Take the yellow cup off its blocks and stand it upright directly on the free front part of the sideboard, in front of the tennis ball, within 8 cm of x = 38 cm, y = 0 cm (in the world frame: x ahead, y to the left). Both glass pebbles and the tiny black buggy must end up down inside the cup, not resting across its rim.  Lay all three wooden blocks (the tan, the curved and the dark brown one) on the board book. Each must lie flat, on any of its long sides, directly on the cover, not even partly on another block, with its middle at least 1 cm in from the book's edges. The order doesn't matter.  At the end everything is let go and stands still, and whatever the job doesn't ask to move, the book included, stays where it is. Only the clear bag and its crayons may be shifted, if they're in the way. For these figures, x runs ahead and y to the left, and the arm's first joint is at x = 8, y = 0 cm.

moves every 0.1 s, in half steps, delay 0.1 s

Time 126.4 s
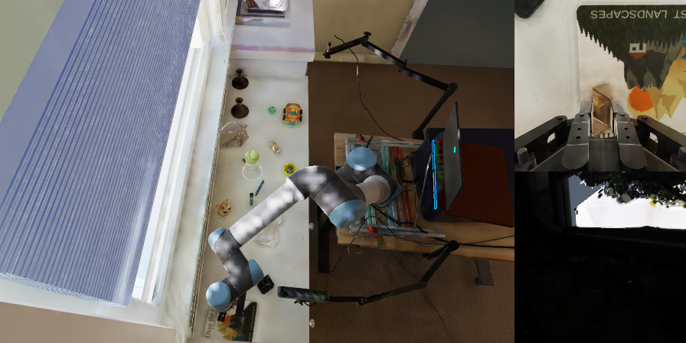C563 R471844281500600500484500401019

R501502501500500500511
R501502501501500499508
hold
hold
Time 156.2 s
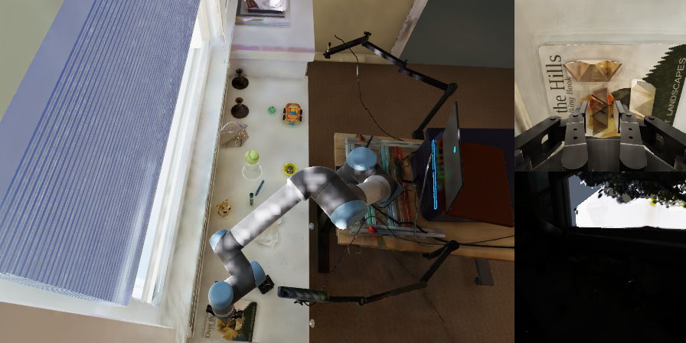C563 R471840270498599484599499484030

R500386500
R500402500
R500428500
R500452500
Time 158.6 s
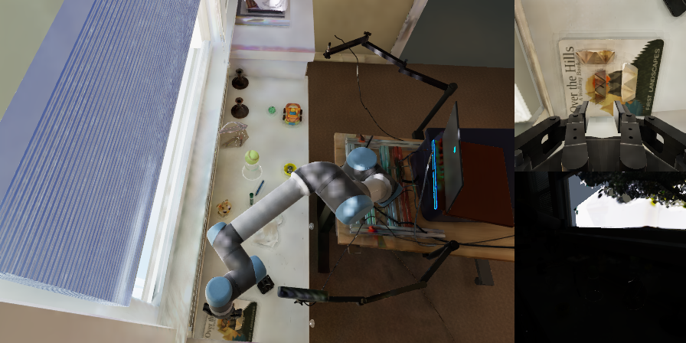C563 R471822270497599483599500484030

done
